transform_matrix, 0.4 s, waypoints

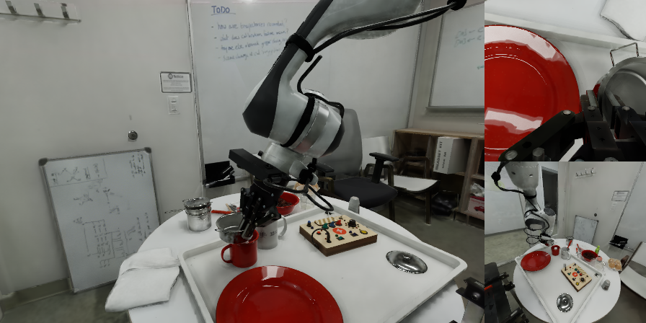R 556 253 156, 13 46 -88, 98 9 20, 9. Camera 122 488 450, 85 -46 -25, -48 -88 -4
matrix: -0.170 0.976 0.134 0.556 0.885 0.091 0.457 0.253 0.434 0.196 -0.879 0.156; gripper: 0.009

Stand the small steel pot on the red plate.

matrix: -0.585 0.806 -0.095 0.467 0.686 0.554 0.472 0.221 0.433 0.210 -0.877 0.135; gripper: 0.000
